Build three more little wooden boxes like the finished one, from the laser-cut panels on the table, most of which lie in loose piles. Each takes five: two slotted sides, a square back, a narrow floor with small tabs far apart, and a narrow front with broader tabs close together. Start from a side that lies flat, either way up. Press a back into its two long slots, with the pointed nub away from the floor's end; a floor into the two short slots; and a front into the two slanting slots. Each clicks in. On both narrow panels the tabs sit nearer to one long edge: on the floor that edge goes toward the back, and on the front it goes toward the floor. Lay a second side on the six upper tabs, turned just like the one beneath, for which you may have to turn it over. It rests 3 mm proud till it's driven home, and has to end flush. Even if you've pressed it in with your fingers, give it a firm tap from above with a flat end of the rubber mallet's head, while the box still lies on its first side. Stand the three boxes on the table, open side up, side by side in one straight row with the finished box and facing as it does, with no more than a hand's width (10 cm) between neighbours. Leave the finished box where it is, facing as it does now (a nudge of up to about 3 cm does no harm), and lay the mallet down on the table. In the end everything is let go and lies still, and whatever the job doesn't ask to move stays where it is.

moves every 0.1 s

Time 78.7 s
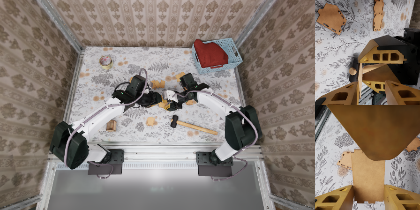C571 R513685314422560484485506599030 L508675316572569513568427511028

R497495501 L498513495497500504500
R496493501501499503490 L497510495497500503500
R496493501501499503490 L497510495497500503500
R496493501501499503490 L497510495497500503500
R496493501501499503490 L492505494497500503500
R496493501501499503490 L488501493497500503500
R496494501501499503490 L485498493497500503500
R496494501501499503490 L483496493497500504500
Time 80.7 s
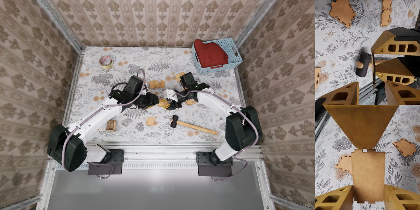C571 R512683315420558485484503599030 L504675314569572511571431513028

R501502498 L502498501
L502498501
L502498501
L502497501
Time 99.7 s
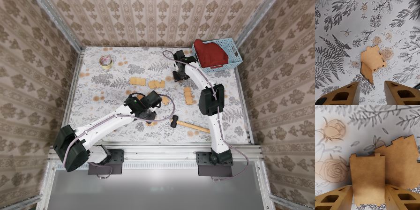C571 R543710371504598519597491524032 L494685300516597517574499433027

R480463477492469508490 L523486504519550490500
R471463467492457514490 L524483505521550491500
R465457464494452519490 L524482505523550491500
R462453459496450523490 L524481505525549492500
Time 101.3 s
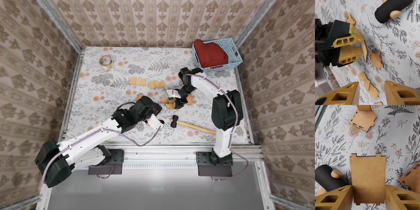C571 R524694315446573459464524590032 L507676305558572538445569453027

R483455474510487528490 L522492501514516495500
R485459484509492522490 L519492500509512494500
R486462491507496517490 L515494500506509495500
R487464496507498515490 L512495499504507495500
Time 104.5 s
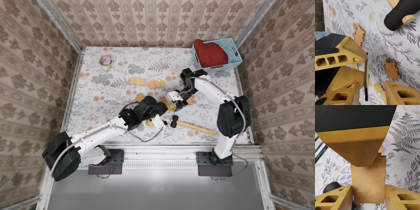C571 R520683310434563459453508588032 L515679307565566536442575467027

L508497505
L507494505
L507492505502499498500
L507492506502499497500
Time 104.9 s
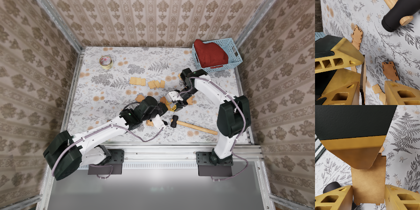C571 R520683310434563459453508588032 L515680306565567536442574467027

L507492506502499497500
L506492505
L505492504
L504493504
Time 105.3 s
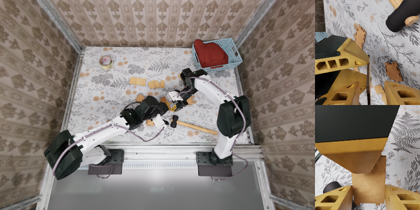C571 R520683310434564459453508588032 L516679307566565536443576468027

L502496503
L500499502
hold
hold
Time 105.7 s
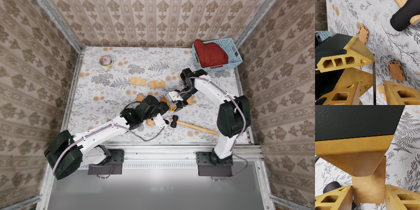C571 R520683310434564459453508588032 L517678308567565537444576468027

L499501500500500501473
L499501500500500501473
L499501500500500501490
hold
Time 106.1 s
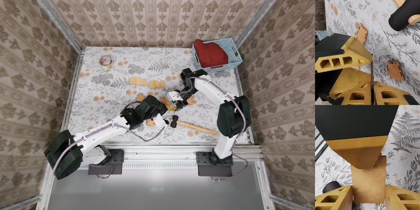C571 R520683310434564459453507588032 L516678308566565537444576467002

hold
hold
R500500499500500500516
R500500500500500500516
R500500500500500500511
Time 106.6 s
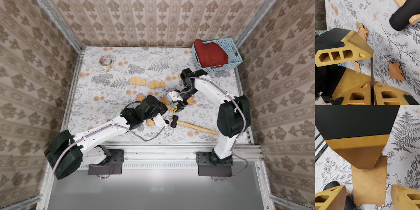C571 R520683310435564459453508588046 L517678308566565537444576467002

hold
hold
hold
R506498503
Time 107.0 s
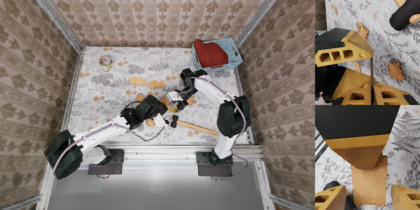C571 R520683310435564459453508588046 L517678308566565537443576468002

R511496506
R520494511 L480516483482488509499
R526492514 L459532467465477518499
R536501527495507488500 L450537455456467525499
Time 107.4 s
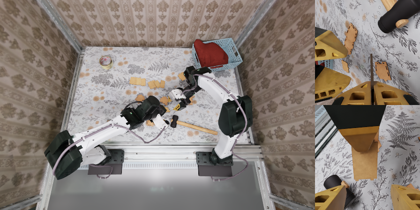C571 R524680314434564462454505589046 L513682304557575533442565451002

R541514534488514475500 L446537449454462529499
R539526544485523467518 L447531450460462532499
R537533550484529464518 L445529453464462535499
R534533553486535464509 L445523460471466535499
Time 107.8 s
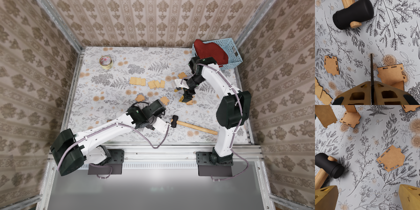C571 R532682327443576470471516594064 L505687294533593518450533420002

R533532555489539465500 L448515465477469533499
R532531555491542467500 L456510475483475529499
R532530557494544469500 L463507483487480526499
R532530558498546473500 L472508493490485520499
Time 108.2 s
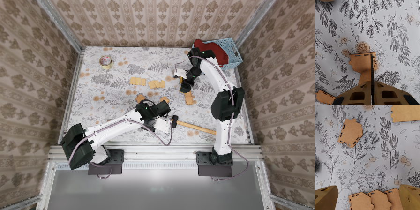C571 R539688347462591486519522596064 L498689289507600507468508406002

R533530558500547475500 L478508500493489515499
R532528557504546479500 L481510499494492511499
R530527559507543482500 L481511496495494510499
R527526552508538486500 L481510495495495509499
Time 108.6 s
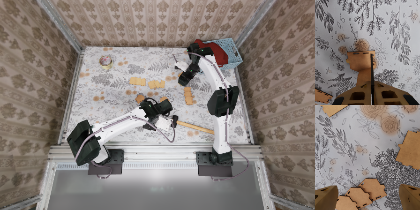C571 R545693361477597501558512580064 L498691290502600505472505404002

R524525549509534489500 L482510494495496508499
R521528537506525491500 L482509494495496507499
R518530529505518493500 L482508494496496507499
R514526522503512495500 L482508494496496507499
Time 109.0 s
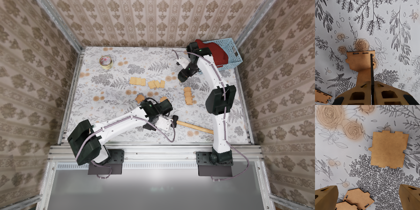C571 R549696368485598510575504566064 L497691290501600505472505404002

R512521517503508496500 L482508494496496507499
R511520513501506497500 L482508494496497507499
R511520512501504497500 L482508494496497507499
R511520511501503497500 L483508493496497507499
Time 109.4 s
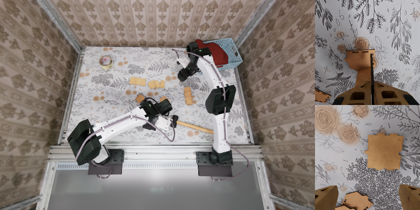C571 R549697369486598512577503564064 L496692291500600504473504404002

R511519511501503497500 L485507493496498506499
R509517508500503497500 L489505494497499505499
R506512505 L493502496498499503499
R502504503 L497501498
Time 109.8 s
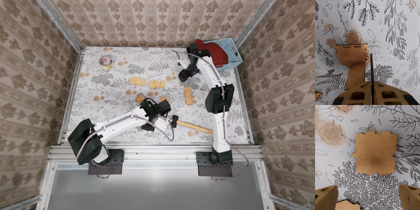C571 R551702371489599511579502562064 L493693289496600502475500403002

R499497503
R498495502
R498495502
R498495501
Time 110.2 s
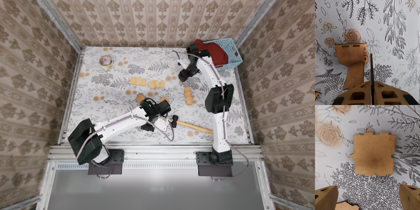C571 R552703371489599512579501562064 L493693289495600501475500403002

R499496501
R499498499
R499499498
R499499498
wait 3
R500507507503500501505 L500502501
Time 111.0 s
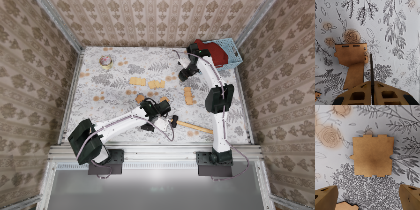C571 R551702372489599513579501562065 L493693289495600501475500403002

R500513513506501502505 L501504502
R500515515507501502500 L501505503
R501516509504501501500 L502505504
R502510506503501501500 L503505504
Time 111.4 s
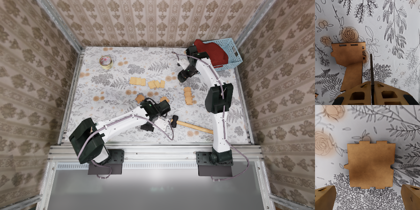C571 R551707373489598515579500562068 L492695289493600500476498403002

R502508502 L505504505
R503508500 L506505506
R503504501 L507505506502501497499
R502499504 L506505506502501497499
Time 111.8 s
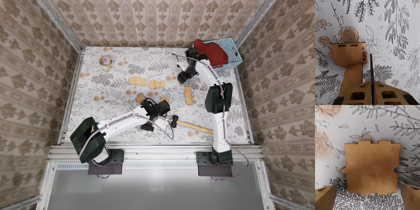C571 R551710373489598515579500562068 L492696289493600499476498403002

R502499503 L507505507502501497499
R502499502 L507505507502501497499
R503500502 L507505506502501497499
R503499502 L506503506502501497499
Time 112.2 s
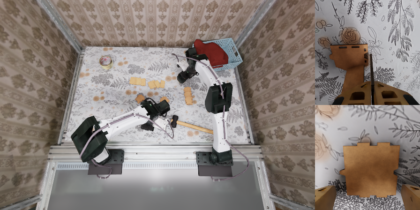C571 R551710374488598515579500562068 L492698290493600499477498403002

R503500501 L506502505502501497499
R503500501 L506502505502502497499
R503501501 L506501504501502498499
R503501501 L506501504501502498499
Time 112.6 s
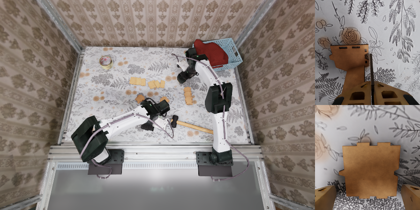C571 R551711374488598515579500561068 L492698290493600499477498403002

R503503500500501500500 L507500505502502497499
R503503500 L507499505502502497499
R503502500 L506498505502502497499
R503502500 L505498503
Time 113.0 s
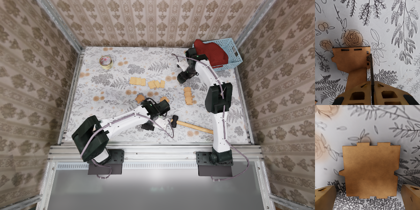C571 R551711374488598515579500561068 L492699290493600500476498403002

R503502500 L504498503
R503502500 L503498502
R503502500 L503498502
R502502500 L503498502
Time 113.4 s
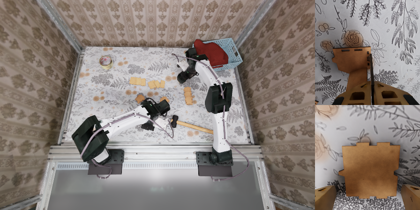C571 R551711374488598515579500561068 L492699291494600500475499403002

R502502500 L503498502
R502502499 L503498502
R502502500 L502498502
R502502500 L501498501
R502502499 L499498499
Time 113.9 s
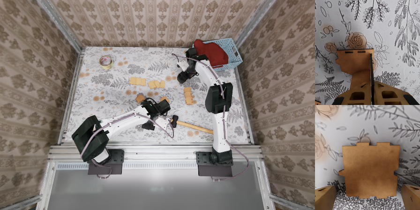C571 R551711374488598516579500561068 L493699291495600501475500403002

R502502499 L499498499
R502502500 L499498499
R502502499 L499498499
R502502499 L499498499
R502502499 L499498499
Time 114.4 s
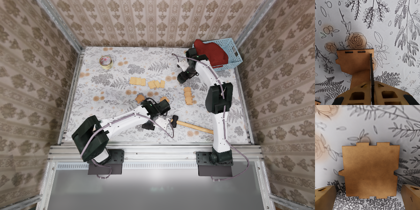C571 R551711374488598516579500561068 L493699291495600501475500403002

R501502499 L499498499
R501502499 L499498499
R501502499 L499498499
R501502499 L499498499
R501502499
R501502499
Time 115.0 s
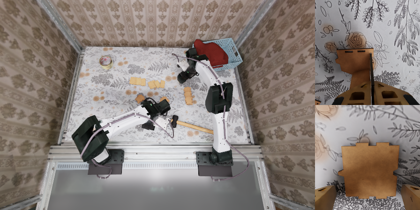C571 R551711374488598516579500561068 L493699291495600501475500403002

R501502499
R501502499
R501502499
R501502499
R501502499
R501502499
R501502499
R501502499499500499473 L500501500
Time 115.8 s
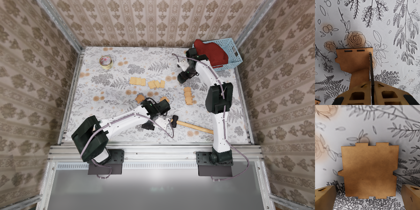C571 R551711374488598516579500561062 L493699291495600501475500403002

R501502499499500499473 L500502500
R500502498499499499486 L500503500
R498502498499499500491 L500504500
R497502498499499500491 L500504500
R497502498499499500491 L500505501
R497502498 L500505500
R498502498 L500505500
R499501499 L500505501
L500506501
L500506500
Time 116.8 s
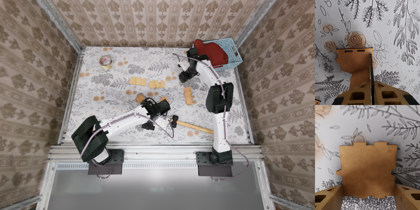C571 R552711374488598516580500560052 L493699291495600501475500403002

L499506500
L498506499
L498506499
L498505499
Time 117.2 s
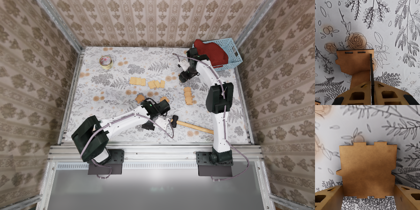C571 R552711374488598516580500560052 L493699291496600501475500403002

L498505499
L498504499
L499504499
L499504499
L498503499
L498503499
L499503499
L499503499
L499503499
L498506498498500503498
L497508497498500505498
L493516494496500507498
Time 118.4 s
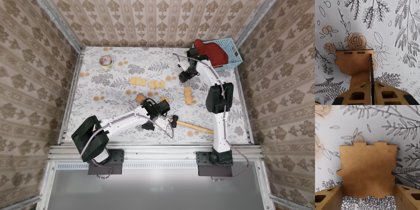C571 R552711374488598516580500560052 L493700291495600502475500403002

L490523490493500509498
L487530486491500510498
L483535482490500512498
L476546476486500515498
L471553471484500517498
L471552471484500516498
L471552471484500516498
L481533481490500511498
L492514491495500506498
L497504497498500503498
L503494502501500500498
L501498501
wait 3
L501499500500500502517
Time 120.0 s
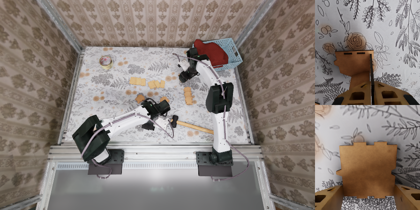C571 R552711374488598516580500560052 L493700291495600501475500403004

L501499500500500502517
L501499500500500501513
L501498499
L502497500
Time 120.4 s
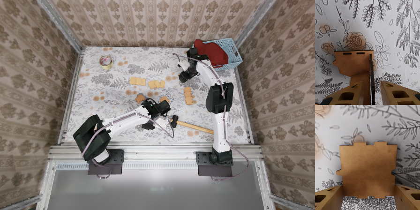C571 R552711374488598516580500560052 L493701291494600501475500403018

L502497500
L501497500
L500498500
R500491500 L498489499
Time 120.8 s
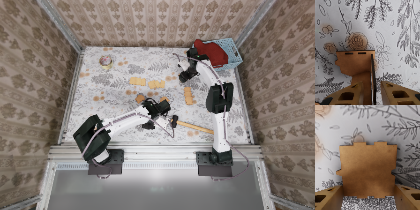C571 R552711374488598516580500560052 L493700292494600501476500403018

R500482500 L498479500
R488473487498486504490 L499470500
R476465474497472509490 L498465499
R466460460497462514490 L510465505504510490500
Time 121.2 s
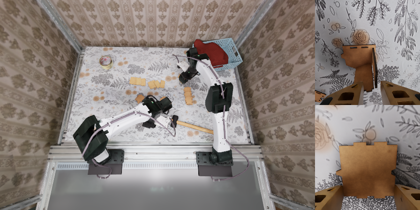C571 R551711371485598510572503570052 L494694293494600501475500403018

R456454451497456518490 L523465512508520480500
R451449441499454522490 L529467516514527473500
R449445439501453525490 L534469520518531468500
R452443438504454528490 L531473520521532468509
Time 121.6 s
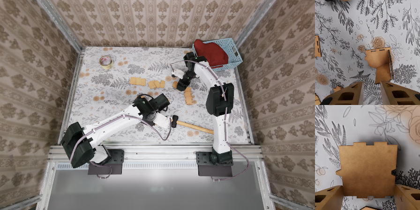C571 R542708356471596493541518590052 L499685296512599511460515410018

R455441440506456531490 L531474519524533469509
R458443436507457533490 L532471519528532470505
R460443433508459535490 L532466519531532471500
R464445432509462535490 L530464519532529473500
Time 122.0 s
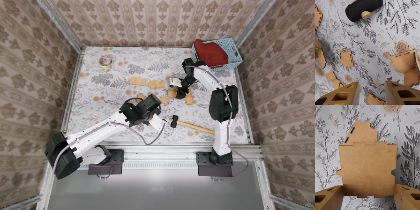C571 R532701338454586477496523597052 L503681300537590524443542429027

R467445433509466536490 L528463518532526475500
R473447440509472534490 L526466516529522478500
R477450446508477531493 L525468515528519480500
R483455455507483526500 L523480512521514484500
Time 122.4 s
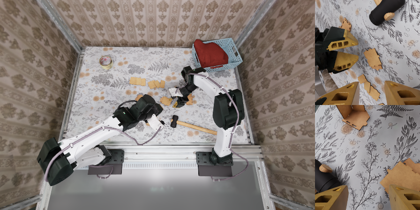C571 R525694319441572463460514591042 L508676304557575534440566456027

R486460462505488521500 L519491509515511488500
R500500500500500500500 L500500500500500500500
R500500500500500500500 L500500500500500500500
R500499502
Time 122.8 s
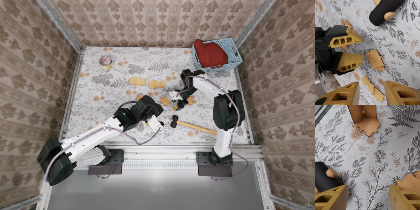C571 R524695316440569460454511588042 L508677304558574534438567459027

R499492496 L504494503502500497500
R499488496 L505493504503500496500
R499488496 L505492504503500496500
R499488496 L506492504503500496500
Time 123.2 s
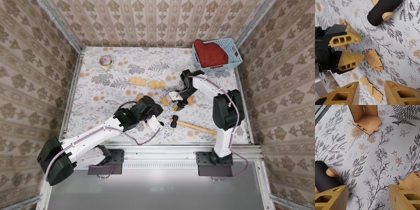C571 R524696315440569460454512588042 L507678304557575534437566459027

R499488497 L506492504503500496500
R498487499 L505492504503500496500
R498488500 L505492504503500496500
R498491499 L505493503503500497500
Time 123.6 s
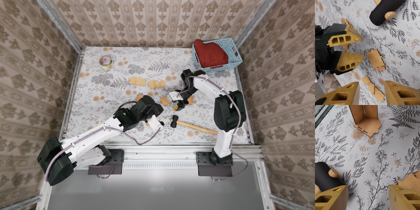C571 R524694315440570461454510588042 L508677304558574535438567459027

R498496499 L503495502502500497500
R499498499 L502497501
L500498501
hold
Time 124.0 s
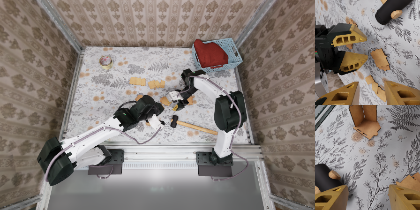C571 R524693315439569461454509588042 L509676305559572536440570460027

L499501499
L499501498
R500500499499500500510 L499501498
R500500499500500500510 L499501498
